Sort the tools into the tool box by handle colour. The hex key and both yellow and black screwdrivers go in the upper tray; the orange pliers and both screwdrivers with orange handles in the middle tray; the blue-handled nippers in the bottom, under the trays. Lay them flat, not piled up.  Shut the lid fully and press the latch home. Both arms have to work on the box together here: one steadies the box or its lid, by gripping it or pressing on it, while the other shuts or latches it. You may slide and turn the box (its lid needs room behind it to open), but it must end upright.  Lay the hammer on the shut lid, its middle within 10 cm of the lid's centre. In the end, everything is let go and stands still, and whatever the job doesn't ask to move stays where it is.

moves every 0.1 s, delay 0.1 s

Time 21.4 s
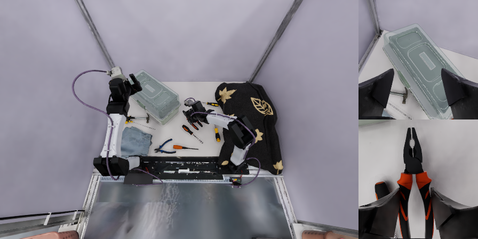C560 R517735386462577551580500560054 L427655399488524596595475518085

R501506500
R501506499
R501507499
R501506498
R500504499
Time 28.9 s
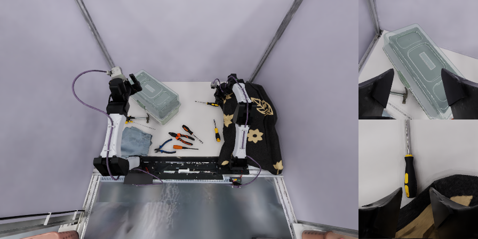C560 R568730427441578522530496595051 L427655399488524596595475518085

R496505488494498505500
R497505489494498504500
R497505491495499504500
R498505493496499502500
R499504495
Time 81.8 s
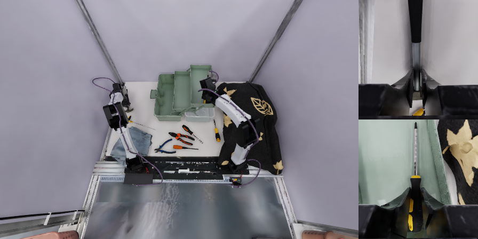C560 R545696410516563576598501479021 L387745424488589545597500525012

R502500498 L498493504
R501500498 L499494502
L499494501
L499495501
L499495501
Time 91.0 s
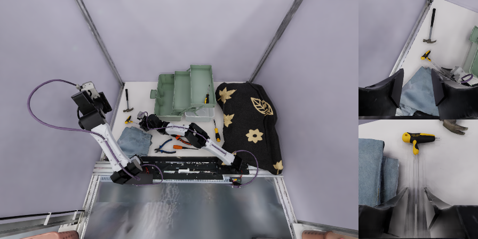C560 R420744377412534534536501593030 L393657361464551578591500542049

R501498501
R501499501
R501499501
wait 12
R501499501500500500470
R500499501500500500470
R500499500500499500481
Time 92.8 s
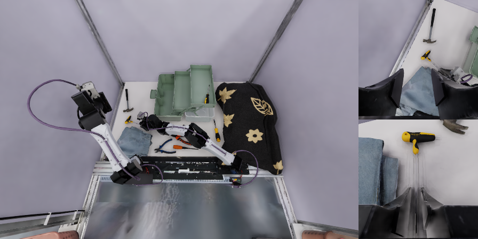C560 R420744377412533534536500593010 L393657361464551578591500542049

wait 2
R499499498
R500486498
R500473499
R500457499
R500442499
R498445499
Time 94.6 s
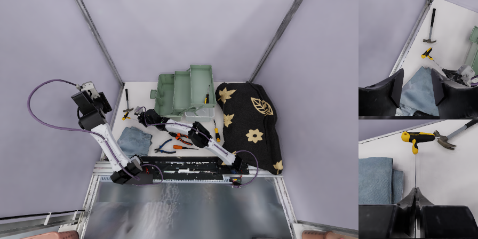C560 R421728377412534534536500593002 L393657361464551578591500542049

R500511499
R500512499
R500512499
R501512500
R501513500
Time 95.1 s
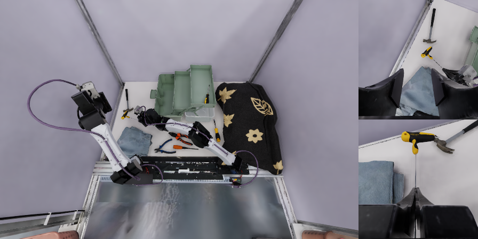C560 R420726377412532534536500593002 L393657361464551578591500542049

R501513499
R501513498
R501513499
R501513499
R501513499
R501512499
R501510500
R501506500
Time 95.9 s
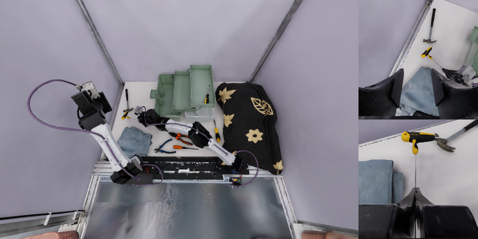C560 R420728377412533534536500593002 L393657361464551578591500542049

R501502499
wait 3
R501488500
R501476500
R502469503498507500498
R503463505496514502498
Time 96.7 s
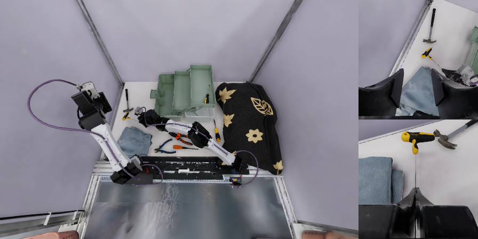C560 R421730377413535534536501593002 L393657361464551578591500542049

R507455513494525505498
R512452518493534507498
R525436528495535507499
R535417539498533508499
R547400550502524507498
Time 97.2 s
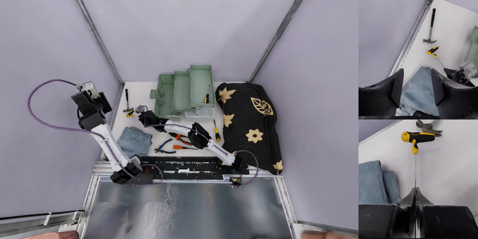C560 R424730380424541551559509580002 L393657361464551578591500542049

R554389558506517507498
R563390564508514506498
R568399562508512505498
R569414552508511502498
R568427542507509499498
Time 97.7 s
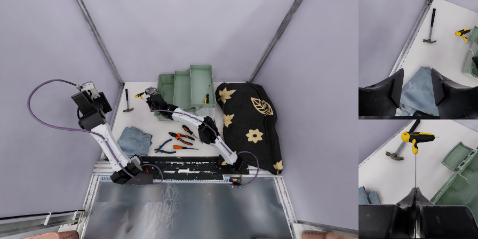C560 R443703402435534567574511566002 L393657361464551578591500542049

R570438535506510496498
R573444532505511495498
R577447528505514496498
R582447528505517497498
R588448528504520498498
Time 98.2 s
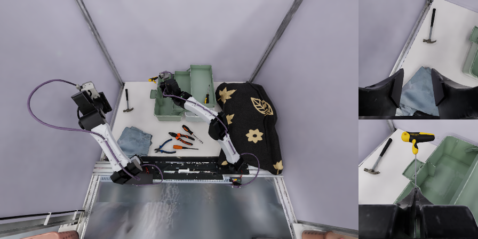C560 R468686418445532578583508555002 L393657361464551578591500542049

R590447527504523499498
R594455524503525499498
R597464521502526499498
R596478518501527497498
R595486516500526496498
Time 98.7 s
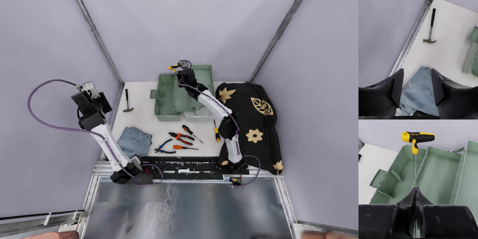C560 R499674430467530590594506532002 L393657361464551578591500542049

R587494512499525496498
R579498508499522496498
R567498503499519496498
R557496500500517497498
R544494498502513499498
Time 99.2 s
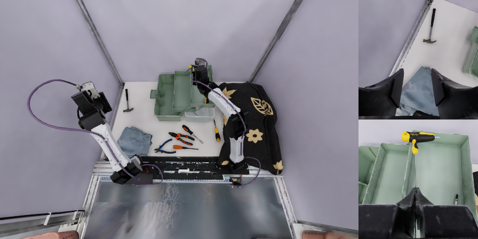C560 R527680437492536593600501508002 L393657361464551578591500542049

R535494496503511499498
R524500496504508500498
R517504497506507501498
R512508498506505502498
R511510499507505502498
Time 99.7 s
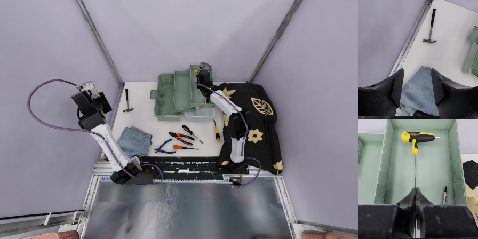C560 R535691436500540592600498500002 L393657361464551578591500542049

R510499500508505502498
R509492501508504502498
R510491499505504501498
R510492498504504500498
R510493497503504500498
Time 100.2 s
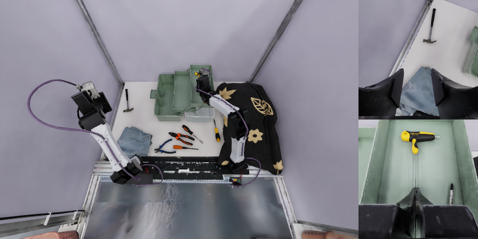C560 R535698437500536593600501500002 L393657361464551578591500542049

R510493497502504499498
R511492496501504499498
R511492496501504499498
R511492496501504499498
R510492496501504499498
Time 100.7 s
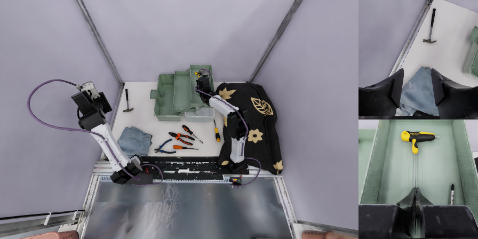C560 R535698437500534594600501499002 L393657361464551578591500542049

R511492496500504499498
R510493496500503499498
R509493496
R506493497
R502493499
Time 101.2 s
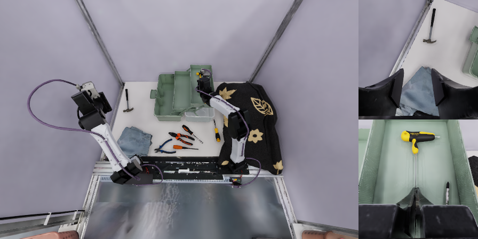C560 R537698436503535594600500497002 L393657361464551578591500542049

R499495500
R498498500
R498499501
R497498501
R497498501
R498498501
R498498501
R498498501
R498498501
R498498501
R498498501
R498498501
R499498501
R499498501
R499498501
R498498501
R499498501501500500514 L507506500498503499500
R499499501501500500512 L513513501496505498500
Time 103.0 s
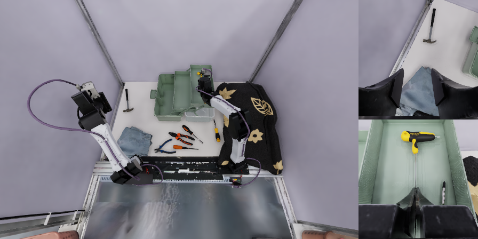C560 R538696436504534594600500496002 L393657361464551578591500542049

R499487501500500500511 L531530502491511497500
R500475501 L547546502487517495500
R500459500 L561563499482522494500
R502454498 L564568496479524494500
R507464480494499498500 L565570493478526496488
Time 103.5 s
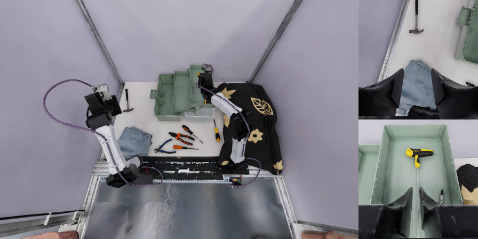C560 R537685438503530595600502496013 L408668364481560578597499524049

R512476464491498498500 L565570490478527497488
R519497437485497496500 L565570486479528499487
R523509420483496496500 L564568483480529500495
R526520408482495495519 L563566480483530501500
R524525406483493496519 L562564480485530502500
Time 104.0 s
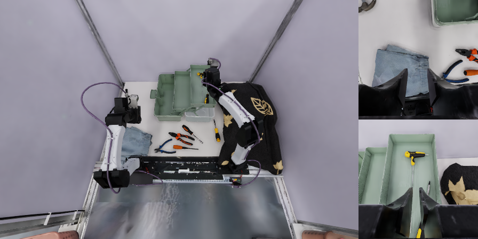C560 R543669422501533594600502498016 L435693360511579560599497486034

R522529408485492497537 L562563479488531503500
R521532411487491497524 L562561480491531503500
R522548417486493498517 L557558480494530504500
R522560424486495499500 L552555480496528504500
R520584439482498499500 L544548483500525503500
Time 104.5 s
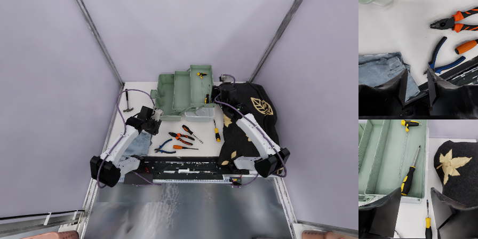C560 R553669387493539592600503506055 L459716350529588538585495447034

R518601452479501498500 L538544485502522503500
R515610462477502496500 L529537488504518503500
R515612465477502495500 L524532491504516503500
R514601466480501496500 L514522496504510503500
R513588466483500497500 L506514499503505502500
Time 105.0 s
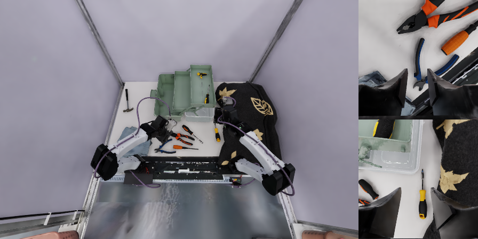C560 R561701368495557582600501506055 L473729344535589529568497426034

R511574470486500499500 L500509500502502502500
R509567472487500499500 L497508499
R507558476489500499500 L496509496
R506552478490500499500 L496510495498502502500
R505538484492500499500 L496509495498502502500
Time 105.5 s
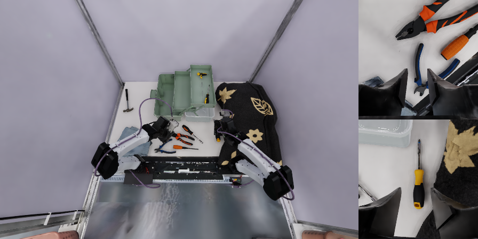C560 R564723358495567574600501506055 L474730345536588532566500425034

R503527489494500499500 L498506496
R503520492495501499500 L499503498
R503519492495501499500
R504520491494501499500
R504521490494501498500
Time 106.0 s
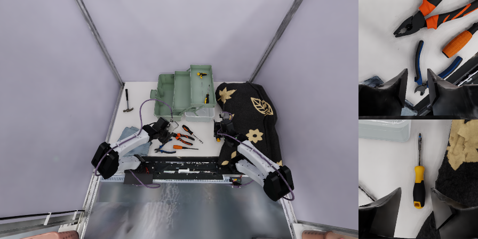C560 R564726357494567574600502507055 L473732344535589530565500424034

R504520491494500498500
R503514494495500498500
R502507497
hold
hold
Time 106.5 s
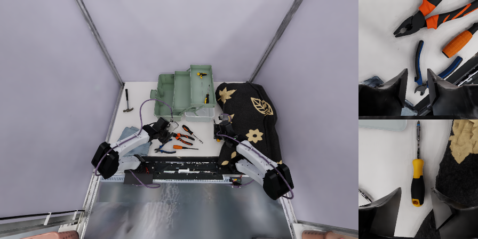C560 R565731355495571570600501506055 L473732344534589530565500424034

hold
R501509499 L500509500
R502518498500501500500 L499519500500499500500
R503528498 L498528500
R502531498 L499530502500498499500
R500523503503501501500 L502522505502498498500
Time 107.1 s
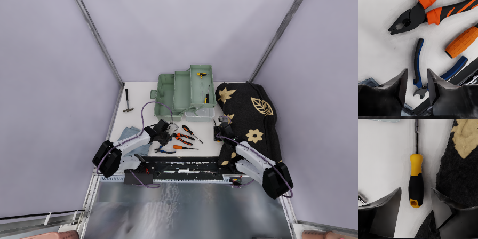C560 R566738353496573568600500506055 L472739342533590528565500424034

R498515506504501502500 L505515508503498497500
R496507509505501502500 L506509509504499497500
R497504509505501502500 L505507509503498497500
R497502507504501501500 L503504507502498498500
R499500505503501501500 L502501505502498498500
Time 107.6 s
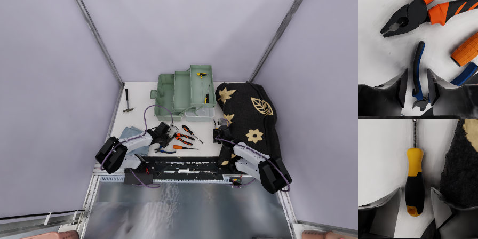C560 R566745353496573569600500506055 L472746343533590529565500424034

R500500502502501500460 L501501503501499499465
R501501501501501499460 L499501502500499499465
R501501500501501499460 L498501501500498500477
R501501500500501499466 L498501500500498500489
R502500500500501499466 L499501500500498500489
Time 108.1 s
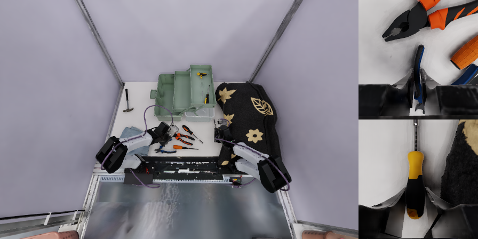C560 R566745354496571570600501505034 L473746343535589530565500424011

R502501500500501499466 L499501500500499500489
R504493497 L499487500
R507486494 L498474500
R510476491 L498458500
R512467490 L501442503
R508472494 L503449506
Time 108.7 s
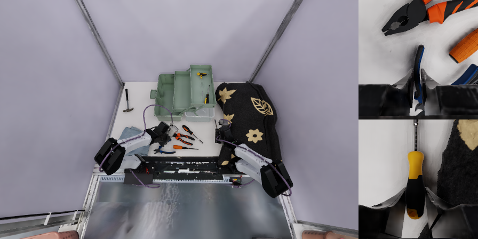C560 R567742352496571570600501504034 L472742342534590529565500424011

R503479498 L501466503
R500488500499497499490 L496485497
R499492501499497499490 L495492496498499502490
R497489504501497500490 L498490500
R496488506502497501490 L500489502
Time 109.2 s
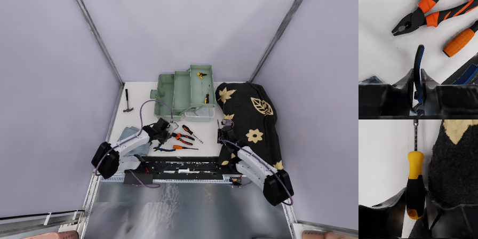C560 R570739350498572570600500502034 L472734343534589529565500424011

R496488506502497501490 L502488503
R496490505 L503489505502499498490
R498495503 L502492504
L501496502
hold
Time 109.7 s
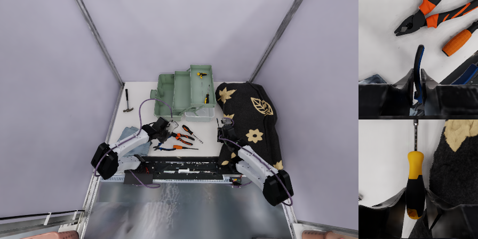C560 R569736351496571571600501505034 L473731344534589530565501424011

hold
hold
hold
R500489500 L501488501
R500477500 L501477501
R501458507501504501490 L498464512503498502490
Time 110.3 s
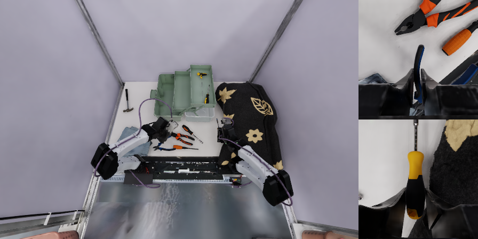C560 R569735351496572570600500505034 L473730344534589530566500425011

R503446513502507503490 L494458521505496506490
R505436523503512505490 L484458539509493512490
R508434529503516507490 L476461552511491517490
R505434533503516509490 L467466561512489521490
R503435535504516510490 L462467564513489524490
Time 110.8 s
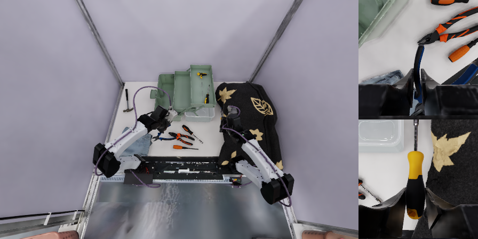C560 R569710360499566575600506497034 L472710357528586543572511432011

R498435537505513512490 L458463563514492526490
R493432539506511513490 L455460562515494529490
R482438544505506514490 L452461563514496533490
R471446548503501515490 L451463564512497536490
R459464551499497515490 L460474567511494532490
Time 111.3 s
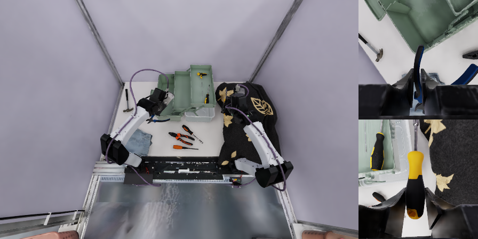C560 R567683378501559580597519485034 L459693382501579561574541446011

R452477554495495515490 L469483569511490526490
R450490554494495515490 L481494565511489520490
R448497552494495515490 L490498564512490516490
R452501544495497515490 L495499556513492513490
R456500539496498515490 L497498549512493512490
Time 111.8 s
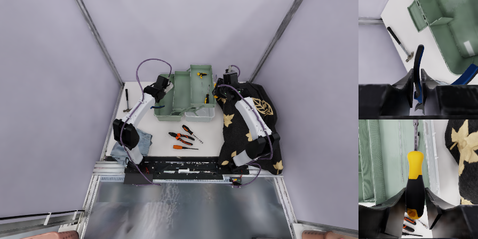C560 R552676402488562577594532489034 L452690406476570567566563459011

R463499531497499513490 L499502541511493508490
R468499526498499512490 L501507536510492506490
R470505520498500511490 L505518525506493499490
R469511517497500510490 L509527516502493494490
R469520511498500508490 L512531509500493489490
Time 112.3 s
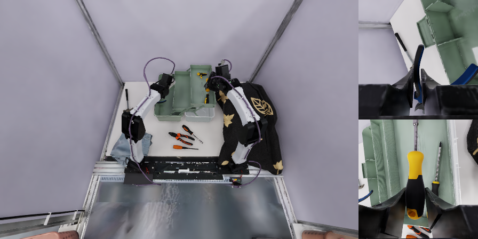C560 R542679415480564574590542488034 L454694417469564570566568467011

R469523508500500506490 L515533506499494486490
R470525505502500505490 L518536505498495484490
R472529504503500504490 L519539504497496483490
R478525505503501503490 L519544503497495482490
R484520507503502503490 L518548503497495482490
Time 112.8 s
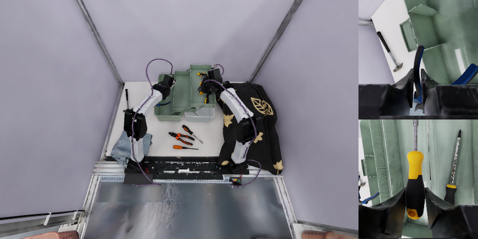C560 R533689416476566571589545489034 L459703418476571567578555470011

R489511508504503503490 L517552502497494481490
R491509507504503502490 L516553502497493480490
R492509505503503501490 L516552503498490478490
R492510503502503501490 L516551503500489477490
R493509502501502501490 L516550504501488476490
